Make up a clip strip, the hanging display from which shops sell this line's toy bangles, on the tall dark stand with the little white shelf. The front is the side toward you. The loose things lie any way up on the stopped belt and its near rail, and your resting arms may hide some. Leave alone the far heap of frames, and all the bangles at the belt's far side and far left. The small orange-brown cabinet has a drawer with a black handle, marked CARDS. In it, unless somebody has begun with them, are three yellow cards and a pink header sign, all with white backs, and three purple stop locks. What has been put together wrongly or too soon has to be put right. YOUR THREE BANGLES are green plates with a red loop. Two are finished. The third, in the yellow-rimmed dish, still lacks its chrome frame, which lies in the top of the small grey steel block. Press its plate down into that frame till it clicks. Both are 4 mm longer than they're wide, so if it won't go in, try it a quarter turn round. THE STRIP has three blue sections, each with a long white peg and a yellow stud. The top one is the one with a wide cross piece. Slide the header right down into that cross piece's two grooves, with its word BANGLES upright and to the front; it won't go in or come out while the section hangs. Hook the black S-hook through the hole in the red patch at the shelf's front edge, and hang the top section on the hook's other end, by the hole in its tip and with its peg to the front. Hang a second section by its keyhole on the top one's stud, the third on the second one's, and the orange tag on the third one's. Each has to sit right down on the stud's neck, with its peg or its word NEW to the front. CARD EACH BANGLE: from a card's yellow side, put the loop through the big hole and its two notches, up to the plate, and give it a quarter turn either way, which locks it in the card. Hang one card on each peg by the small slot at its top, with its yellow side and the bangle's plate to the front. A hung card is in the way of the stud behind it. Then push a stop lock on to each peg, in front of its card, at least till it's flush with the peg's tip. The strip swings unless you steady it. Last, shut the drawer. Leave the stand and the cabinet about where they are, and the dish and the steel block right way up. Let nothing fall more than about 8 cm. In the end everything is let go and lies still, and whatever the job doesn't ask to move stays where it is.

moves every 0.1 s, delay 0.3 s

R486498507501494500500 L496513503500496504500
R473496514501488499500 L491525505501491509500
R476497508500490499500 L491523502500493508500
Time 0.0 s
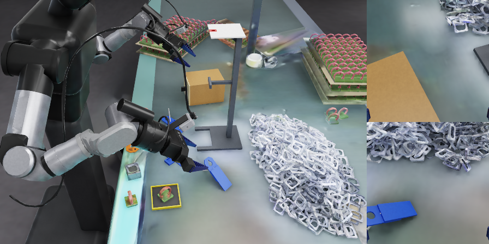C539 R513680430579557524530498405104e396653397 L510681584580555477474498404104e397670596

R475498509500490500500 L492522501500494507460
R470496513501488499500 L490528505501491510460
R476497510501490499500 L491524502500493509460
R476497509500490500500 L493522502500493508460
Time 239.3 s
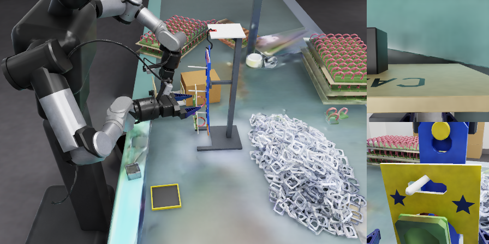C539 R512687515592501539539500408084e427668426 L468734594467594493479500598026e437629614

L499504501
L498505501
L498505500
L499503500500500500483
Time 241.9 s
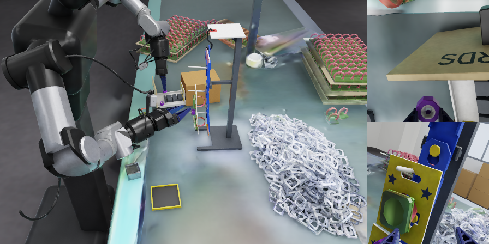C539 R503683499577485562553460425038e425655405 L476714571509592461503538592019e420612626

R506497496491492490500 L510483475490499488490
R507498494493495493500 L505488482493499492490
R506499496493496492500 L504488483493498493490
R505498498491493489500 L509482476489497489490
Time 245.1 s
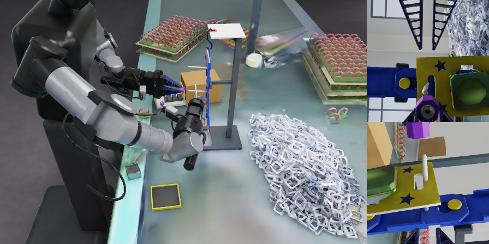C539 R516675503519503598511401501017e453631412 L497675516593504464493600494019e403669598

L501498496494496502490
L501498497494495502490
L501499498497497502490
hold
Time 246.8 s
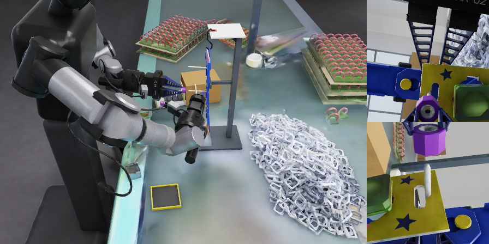C539 R517676512520502598511401500017e455633417 L498674513596504471490598482019e402673590

R502499507
R502499508
R502498508
R501499506
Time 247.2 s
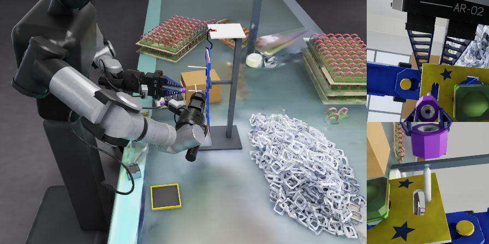C539 R518676514520502598511401500017e456633419 L498674513596504471490598482019e402673590

R501498503500500499484
R500499502500500499484
R500499502
hold
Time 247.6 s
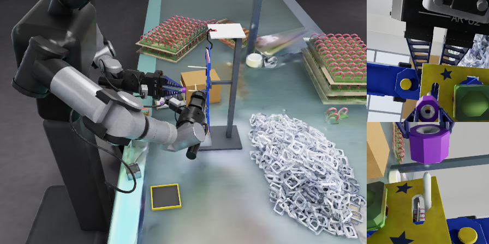C539 R518676516520502598510401500005e456634420 L498674513596504471490598482019e402673590

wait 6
L503501501
L507502502
L508502501
L507501501499499500490
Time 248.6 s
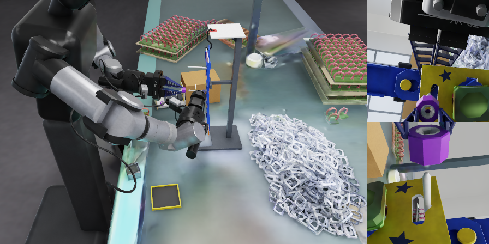C539 R518676516520502598510400500005e456634420 L498674513596504471490598482019e402673590

L506501500
L506501499
L506501499
L506500499
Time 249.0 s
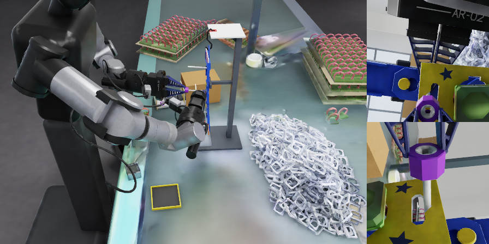C539 R518676517520502598510400500005e456634420 L501674514596504472490598482019e404673590

L506500499
L506501499
L504500499
L504500499
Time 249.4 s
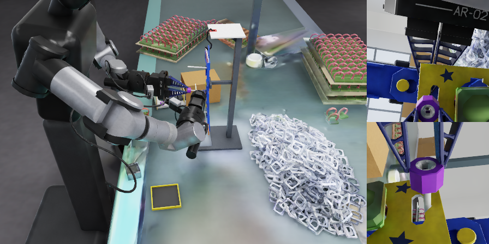C539 R519676517520502598510400500005e456634420 L504675514596504472490598482019e405673590

L505500499
L504500499
hold
hold
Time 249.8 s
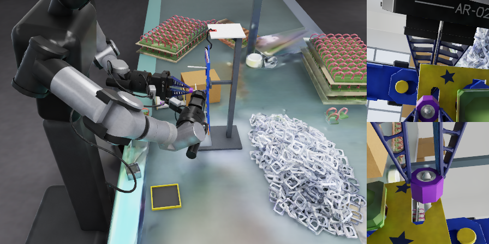C539 R519676517520502598510400500005e456634420 L506675514596504472490598482019e406673589

hold
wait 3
R500500500500500501514 L500500499500501500514
R500500500500500501511 L500500499500501500511
R500500499500500500507 L500500501500500500507
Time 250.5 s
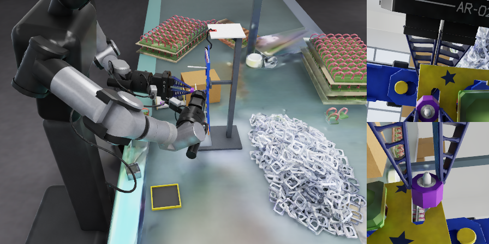C539 R519676517520502598510400500005e456634420 L506675514596504472490598481019e407673589

hold
hold
hold
hold
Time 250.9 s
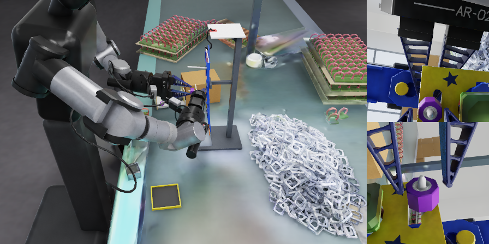C539 R518675517519502598510401500015e456634420 L506675514596504471490598481029e407673589

hold
hold
hold
hold
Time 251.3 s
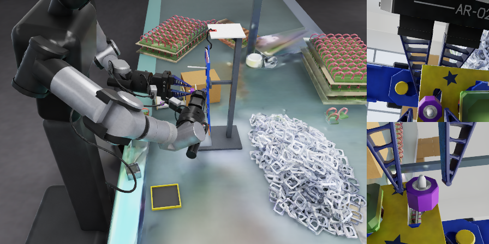C539 R518676517520502598510401500015e456634420 L506675514596504471490598481029e407673589

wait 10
R497500486 L486501505501500501500
R494499471 L473502509501499502500
R489498466501500500500 L475511513501499509500
R484495470502499500500 L484519518501498516500
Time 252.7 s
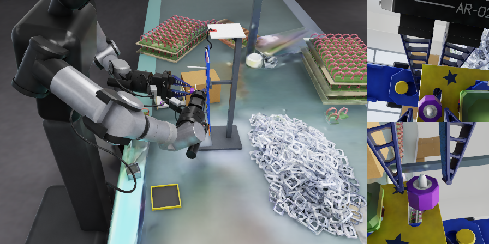C539 R518675514520502598510400500015e455633418 L504675515596504472490598482029e405672591

R488497482 L493510513500498510500
R484492488504497499540 L495506509500498507500
R474486489508495498540 L493513512501498510500
R471485485508495499529 L493513513501498511500
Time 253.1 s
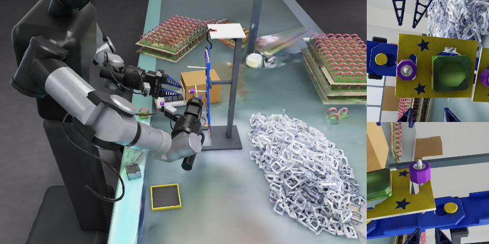C539 R514674502520501598510400499015e451631411 L497680521595519474476595482029e401671595

R480489492505496499510 L496507508501499507500
R481489492505497499500 L494506508501499507536
R474485489508496499500 L491511511501498510536
R471483485508495498500 L490511511501497510523
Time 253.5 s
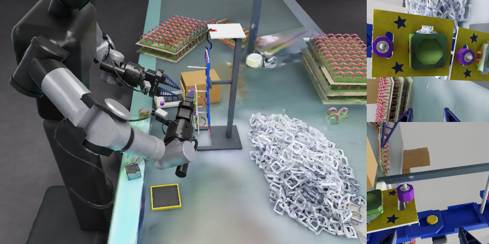C539 R505669497513491599508401490057e448630406 L494685526592533477463591482029e400670597

R481489491505496498500 L493506507501499507505
R481489491506497499500 L492509504501499507500
R474485489508496499500 L490515505501498509500
R471483486508495498500 L488517503501498511500
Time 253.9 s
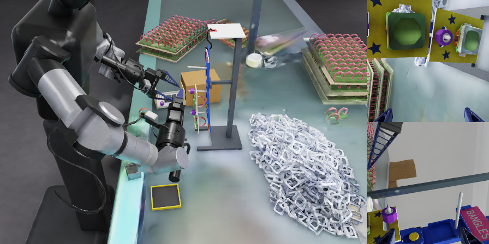C539 R495663492507481598507402481058e444630402 L490690530587546480451585482064e401669598

R481489491505496499500 L493510502501499507500
R481489491505497499500 L492508501500499507500
R474485488507495498500 L487513503501498510500
R471484486508495499500 L485513502501498511500e499506491
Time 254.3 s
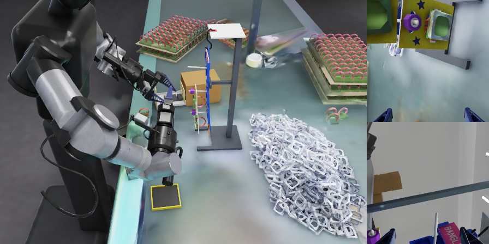C539 R485658487502472596506404472058e441630399 L486696532580557484441578482064e401669597

R481490491506497499500 L491508501500499507500
R492497497 L489511506500498510500
L482518512502497516500
L481516516502496517500
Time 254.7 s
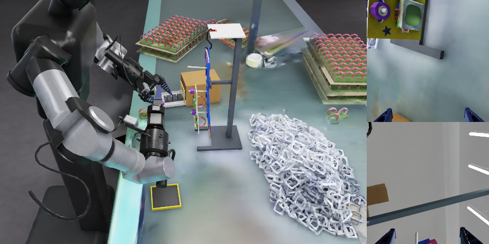C539 R476652481496463593506407463058e439629397 L481701533572568486431570481064e402670596

L481514517501496517500
L479511519501496517500
L477510520502496517500
L487505511501498510500
